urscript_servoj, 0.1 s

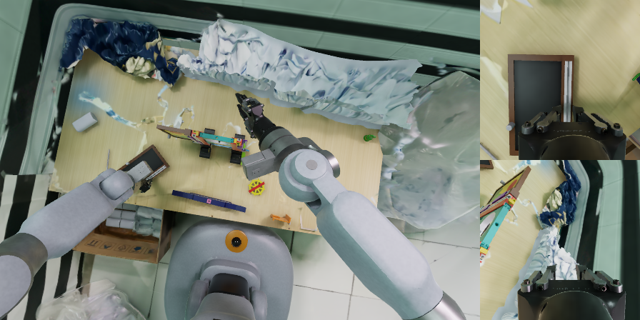R joints -118 -67 79 89 50 -9 -16, 664 53 358, 60 51 -62, 60 23 77, 32. L joints 116 61 -27 -103 -104 20 10, 408 378 27, 6 6 -100, -70 -71 -9, 20. Camera 473 15 987, 6 2 -100, 15 -99 -1
servoj([-2.0662, -1.1747, 1.3839, 1.5528, 0.8792, -0.1623, -0.2797]) # right
rq_move(175) # right
servoj([2.0311, 1.0590, -0.4629, -1.8022, -1.8192, 0.3416, 0.1755]) # left
rq_move(206) # left

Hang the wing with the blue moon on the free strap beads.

servoj([1.9528, 1.0974, -0.4626, -1.8271, -1.8472, 0.3808, 0.2168]) # left
rq_move(255) # left
